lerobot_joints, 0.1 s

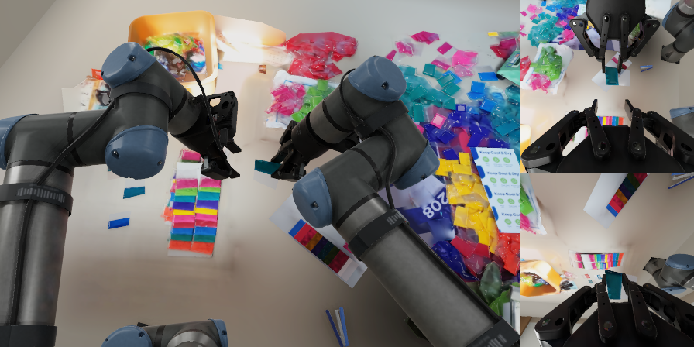R joints -44 -94 -91 -69 112 126, 426 93 345, -10 45 -89, -97 -23 0, 33. L joints -71 -72 -103 -99 63 97, 408 182 361, 9 -45 -89, -98 -21 0, 56. Camera 62 44 996, 46 11 -88, 23 -97 0
{"right_j1.pos": -43.6, "right_j2.pos": -94.2, "right_j3.pos": -91.2, "right_j4.pos": -68.6, "right_j5.pos": 112.1, "right_j6.pos": 125.6, "right_grip.pos": 38, "left_j1.pos": -70.7, "left_j2.pos": -72.1, "left_j3.pos": -103.0, "left_j4.pos": -98.6, "left_j5.pos": 62.6, "left_j6.pos": 96.9, "left_grip.pos": 64}

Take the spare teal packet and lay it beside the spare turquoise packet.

{"right_j1.pos": -42.1, "right_j2.pos": -94.7, "right_j3.pos": -88.9, "right_j4.pos": -68.7, "right_j5.pos": 112.5, "right_j6.pos": 128.5, "right_grip.pos": 0, "left_j1.pos": -75.2, "left_j2.pos": -73.2, "left_j3.pos": -100.2, "left_j4.pos": -97.8, "left_j5.pos": 63.2, "left_j6.pos": 92.3, "left_grip.pos": 65}
